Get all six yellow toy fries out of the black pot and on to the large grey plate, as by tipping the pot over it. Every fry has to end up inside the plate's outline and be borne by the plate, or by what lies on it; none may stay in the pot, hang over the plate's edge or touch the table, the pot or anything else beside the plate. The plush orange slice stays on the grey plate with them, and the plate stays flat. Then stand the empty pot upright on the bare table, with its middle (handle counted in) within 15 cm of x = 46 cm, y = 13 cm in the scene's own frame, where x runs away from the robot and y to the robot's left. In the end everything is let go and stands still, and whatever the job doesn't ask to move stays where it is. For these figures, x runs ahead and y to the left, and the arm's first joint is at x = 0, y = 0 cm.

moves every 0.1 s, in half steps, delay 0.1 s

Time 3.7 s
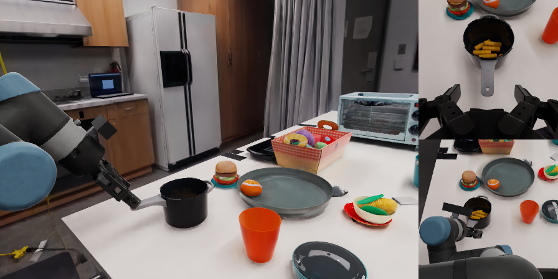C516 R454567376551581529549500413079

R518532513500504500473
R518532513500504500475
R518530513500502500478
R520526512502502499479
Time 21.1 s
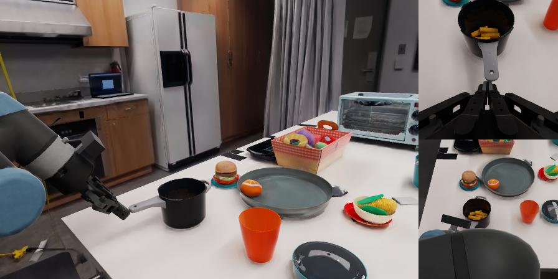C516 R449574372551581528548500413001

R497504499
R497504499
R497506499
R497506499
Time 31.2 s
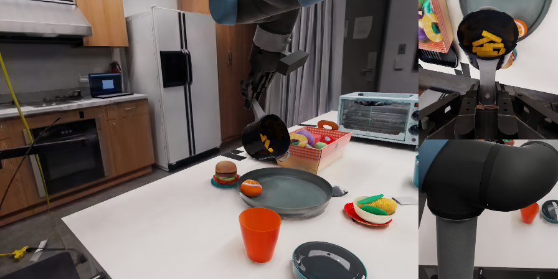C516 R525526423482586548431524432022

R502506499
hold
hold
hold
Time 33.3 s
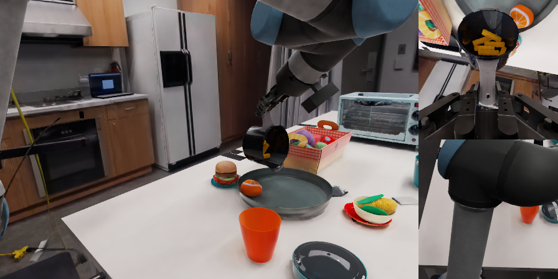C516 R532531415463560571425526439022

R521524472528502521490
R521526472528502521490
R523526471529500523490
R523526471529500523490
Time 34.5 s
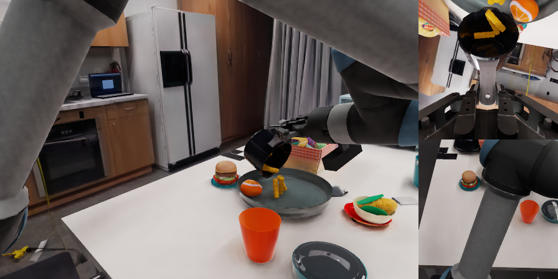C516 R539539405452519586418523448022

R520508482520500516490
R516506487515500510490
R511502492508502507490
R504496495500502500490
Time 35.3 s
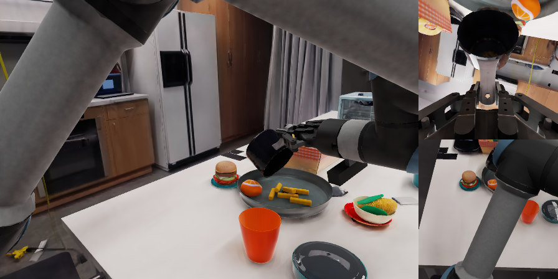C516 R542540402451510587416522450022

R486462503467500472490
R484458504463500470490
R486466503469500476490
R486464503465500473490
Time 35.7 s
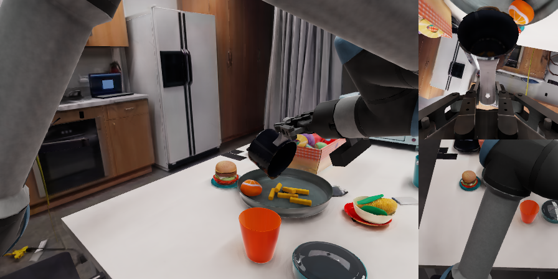C516 R541537402453525585418524447022

R486462503463500470490
R488468502468500474490
R486464503463500470490
R484462504460500467490
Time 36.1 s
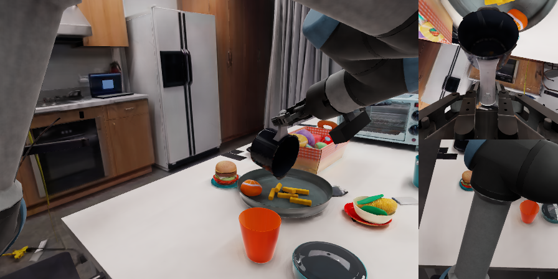C516 R539533402457544579422525443022

R483460502456500465490
R481460503451500460490
R480460502450502459490
R480462502448502458490
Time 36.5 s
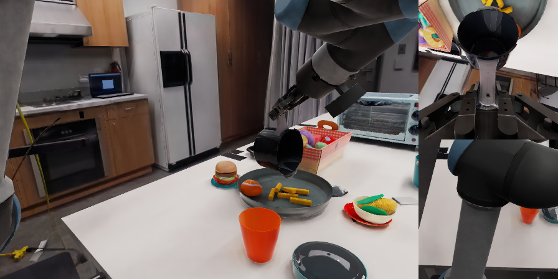C516 R537529403464563569426525438022

R482464501448502458490
R482466501448502458490
R483470502449500457490
R485472501449500457490
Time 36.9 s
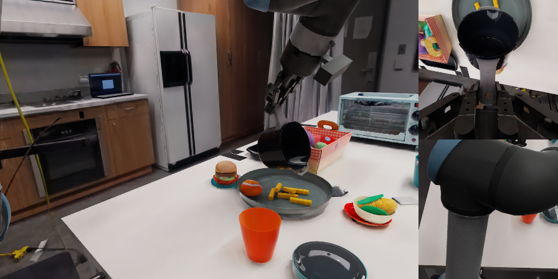C516 R535526403476581553429523433022

R488476502461500466490
R492478502473500476490
R496482502485500485490
R499484503493500492490
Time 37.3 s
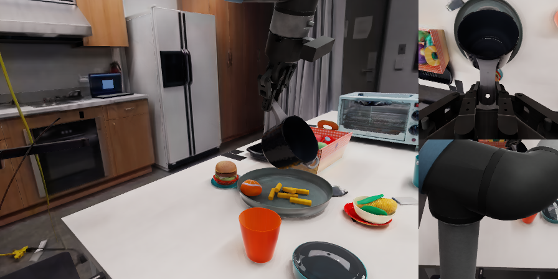C516 R533524403488592538433520429022

R501486502
R501488502
R501488502
R501492502
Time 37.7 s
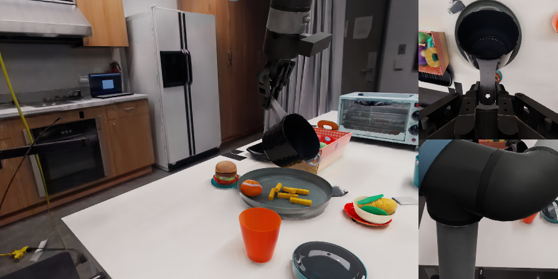C516 R533524403490593536433520429022

R501494502
hold
hold
hold
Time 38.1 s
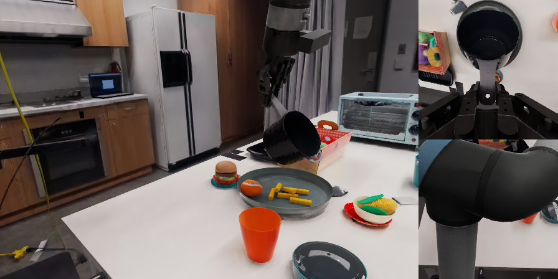C516 R533522403491593536433521429022

hold
R497504499
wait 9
R498502501499498498490
R483510502498492492490
R463524504496482484490
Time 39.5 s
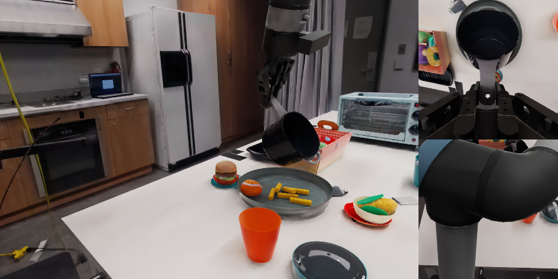C516 R533523403491593536433521428022

R436540507495468473490
R408556507492454464490
R382570505490442453490
R358580498488434445490
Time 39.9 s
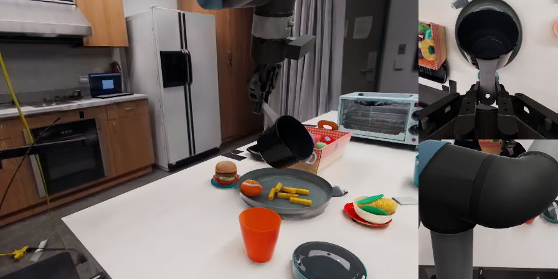C516 R526527403496594533444525421022

R337590488485426438490
R320594475484420433490
R308596461482418430490
R304596445480416429490
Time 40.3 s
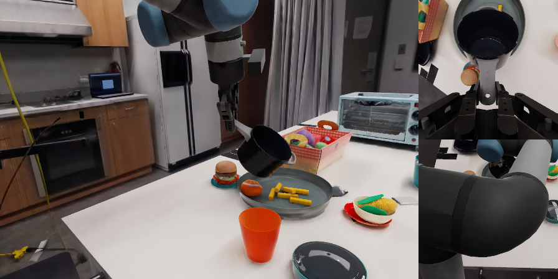C516 R508537403510595529477531407022

R303592430480418429490
R308588415480422429490
R318580403479426432490
R330572396481434435490
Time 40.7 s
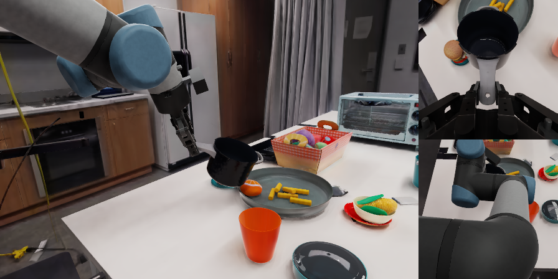C516 R484549395529592528519523405022

R350562395482442442490
R371552401484452450490
R397540415487462459490
R426528435491472471490
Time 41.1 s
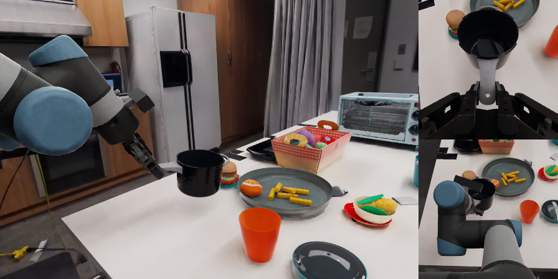C516 R465557383544585531546508412022

R452518458495482482490
R473510476497490490490
R486506487497494495490
R494504494
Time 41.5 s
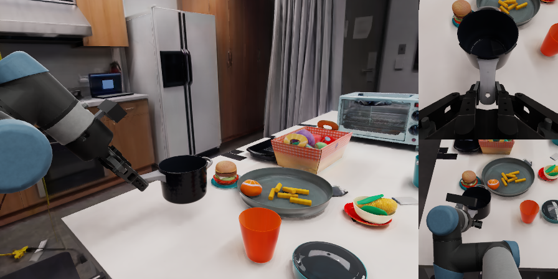C516 R458559377549581533555501416022

R496502497
hold
R498512501
R500522500
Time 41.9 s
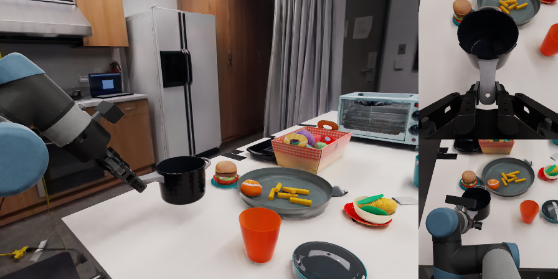C516 R458559376549581533555500417022

R500532500
R499538498
R499538498
R499536498
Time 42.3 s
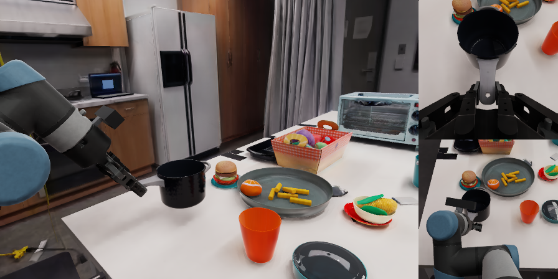C516 R458562376549581533556500417022

R499532498
R499528498
R500526500
R500524500
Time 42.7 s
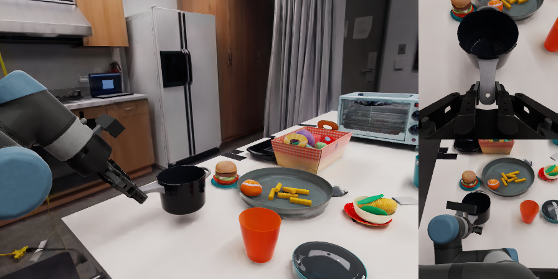C516 R458566376549581533556500417022

R500524500
R500522500
R500520500
R500518500
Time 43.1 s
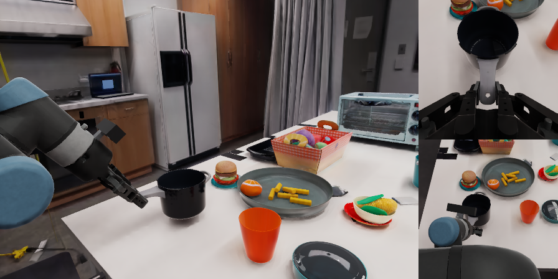C516 R457569376549581533556500417022

R500518500
R500516500
R499514498
R499514498
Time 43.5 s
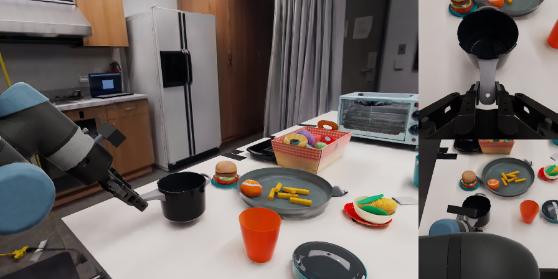C516 R457570376549581533556500417022

R500512500
R500512500
R500512500
R500512500
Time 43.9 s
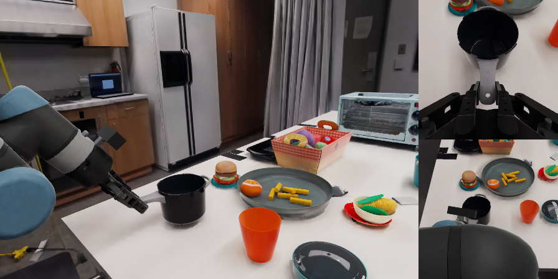C516 R457572376549581533556500417022

R500512500
R500510500
R500510500
R500510500
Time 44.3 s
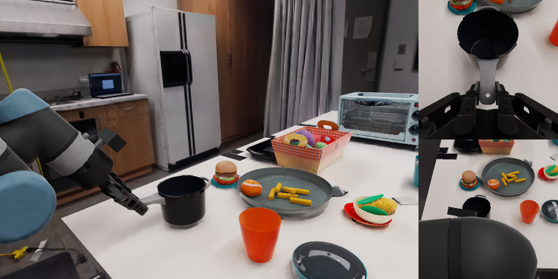C516 R457573376549581533556500417022

R500512500
R500510500
R500508500
R500506500
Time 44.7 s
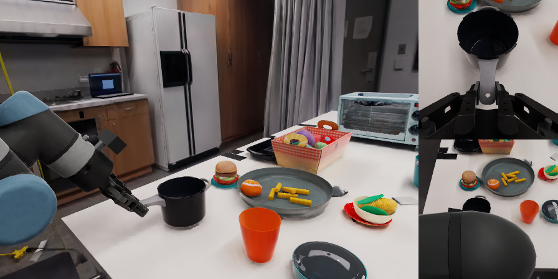C516 R457574376549581533556500417022

R500504500
hold
hold
hold
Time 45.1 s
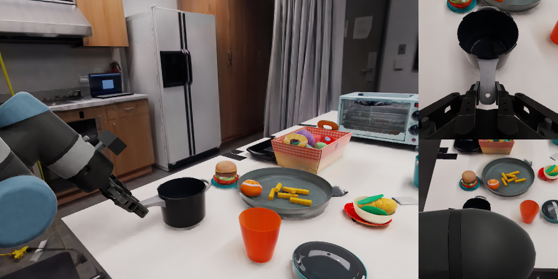C516 R457574376549581533556500417022

R500500500500500500537
R502500499500500500537
R502500499500500500537
R500498500500500500537
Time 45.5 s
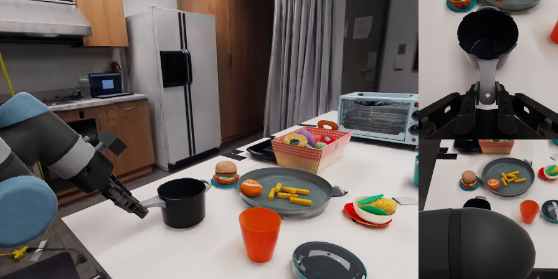C516 R457574376549581532556500417022

R500486500500500500540
R500476500500500500540
R501464502500500500526
R501454502502500499526
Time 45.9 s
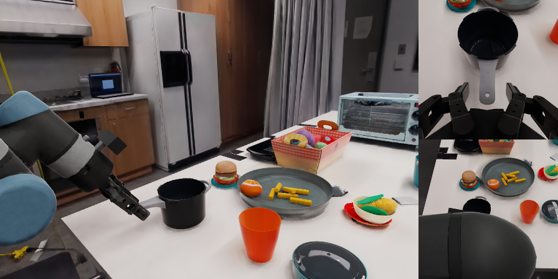C516 R457573375549581532556500417064

R502454504502500499515
R501452502
R502450504
R501450502
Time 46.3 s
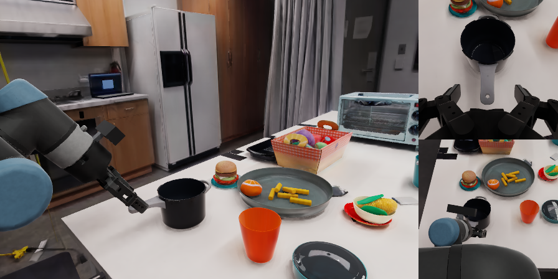C516 R457568375549581532556500417085

R502448504
R501450502
R502462504
R501472502
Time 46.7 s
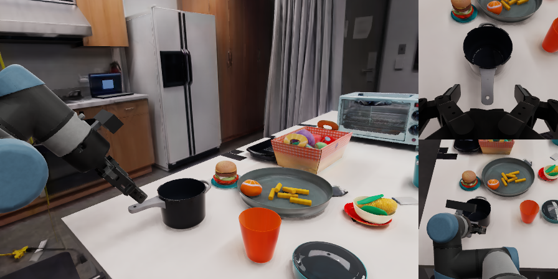C516 R457563375549581532556500417085

R501482502
R501488502
R502492504
R502494504
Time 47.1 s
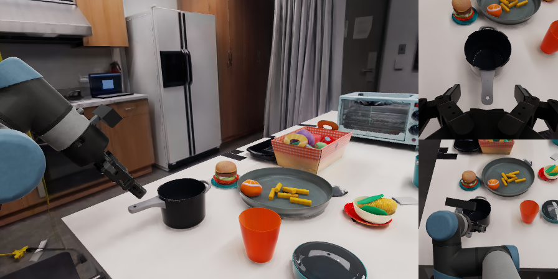C516 R457561375549581532556500417085

R502494504
R501496502
hold
hold
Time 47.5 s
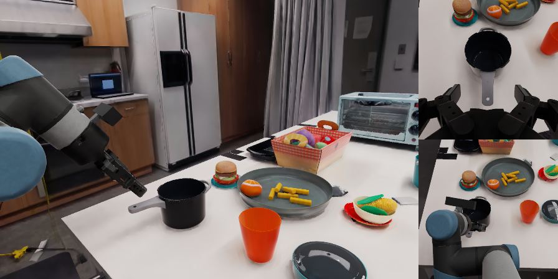C516 R457560376549581533555500417085

hold
hold
hold
hold
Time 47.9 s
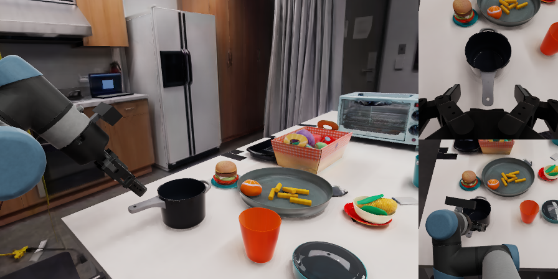C516 R457560376549581533556500417085

hold
hold
hold
hold
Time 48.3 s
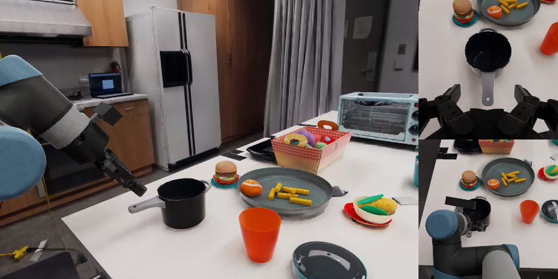C516 R457560376549581533556500417085

hold
hold
hold
hold
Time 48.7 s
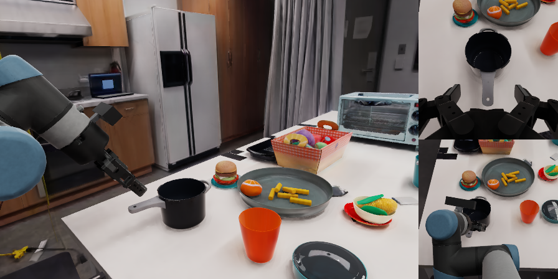C516 R457560376549581533556500417085

done
